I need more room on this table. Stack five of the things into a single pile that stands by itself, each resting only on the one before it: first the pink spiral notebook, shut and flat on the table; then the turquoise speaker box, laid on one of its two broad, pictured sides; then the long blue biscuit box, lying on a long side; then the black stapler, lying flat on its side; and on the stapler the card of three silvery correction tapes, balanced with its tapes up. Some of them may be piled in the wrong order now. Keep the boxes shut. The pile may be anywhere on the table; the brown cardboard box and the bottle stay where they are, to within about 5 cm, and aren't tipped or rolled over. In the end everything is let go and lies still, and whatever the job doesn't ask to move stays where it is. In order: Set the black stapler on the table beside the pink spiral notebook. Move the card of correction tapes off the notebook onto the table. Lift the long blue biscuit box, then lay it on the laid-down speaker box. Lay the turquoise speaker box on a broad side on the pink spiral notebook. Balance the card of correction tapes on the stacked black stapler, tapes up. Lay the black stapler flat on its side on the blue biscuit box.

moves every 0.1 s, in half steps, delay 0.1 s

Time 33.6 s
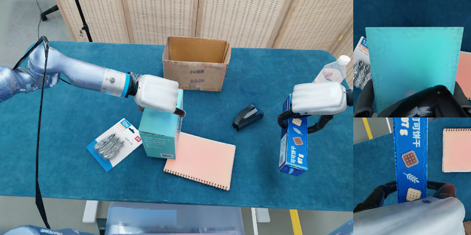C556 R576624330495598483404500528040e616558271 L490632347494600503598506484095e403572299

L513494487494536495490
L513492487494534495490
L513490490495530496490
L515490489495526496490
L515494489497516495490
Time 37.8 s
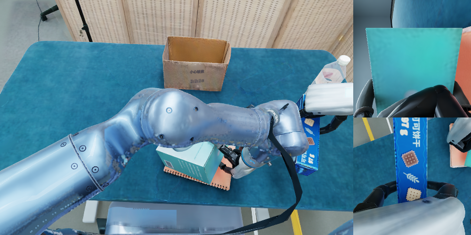C556 R583624330494598483406500533040e616559271 L529648325416531545527595485095e498557291

L500500503500500500511
L500504506500500497505
L505518504496500492500
L509528502495500488500
L510522501490500478500
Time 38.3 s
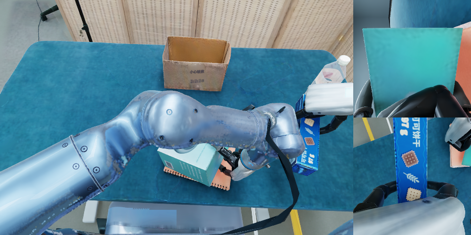C556 R583624330494598483406500533040e616559271 L529651324417534545529594483097e496558293

L510512501486500470500
L512502505486498467500
L514502502484498466500
L516492500491500479500
L517484499498500493500
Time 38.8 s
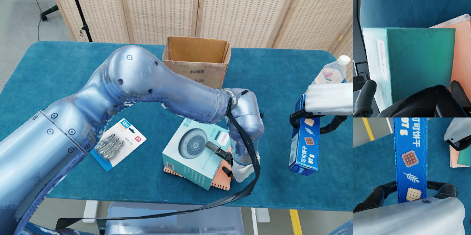C556 R583624330494598483406500533040e616559271 L531655323428558539550582472099e485553304

L517484496
L513486497
L511488496
L512488495
L512488495
